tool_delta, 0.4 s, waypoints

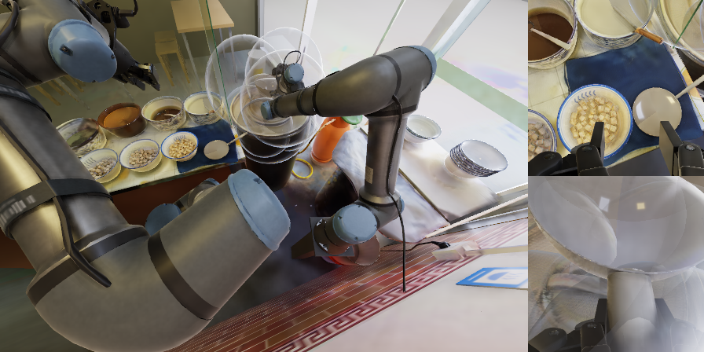R 95 596 910, -13 74 66, 93 -14 34, 36. L -364 317 516, 2 87 49, 100 0 -3, 43. Camera 747, 1 86 50, 100 -2 0

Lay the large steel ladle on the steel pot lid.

R485496516500500500518 L500500500500500500499
